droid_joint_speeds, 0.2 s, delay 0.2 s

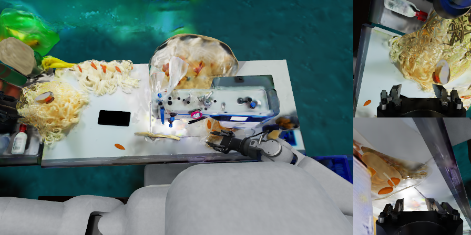R joints -116 16 48 138 -140 23 19, 270 -117 60, 35 64 -68, -88 48 0, 43. L joints 83 32 -10 -61 113 22 -79, 377 609 210, 11 -32 -94, 94 34 0, 64. Camera 106 29 945, 28 -1 -96, -4 -100 0

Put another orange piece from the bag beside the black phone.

[-0.13, 0.23, 0.15, 0.01, -0.03, 0.08, -0.04, 0.51, 0.00, 0.00, 0.00, 0.00, 0.00, 0.00, 0.00, 0.27]
